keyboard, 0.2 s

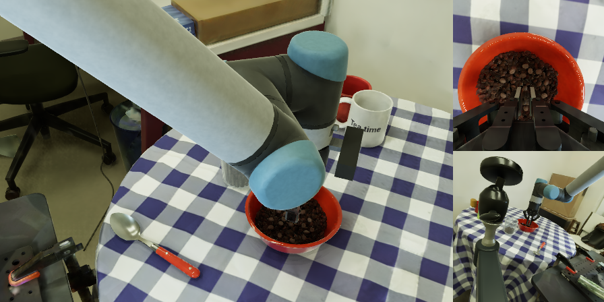R 112 555 507, -1 100 -1, -34 -1 -94, 9. Camera 617, 0 65 76, 100 0 0

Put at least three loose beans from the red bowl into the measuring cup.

> r6 x9
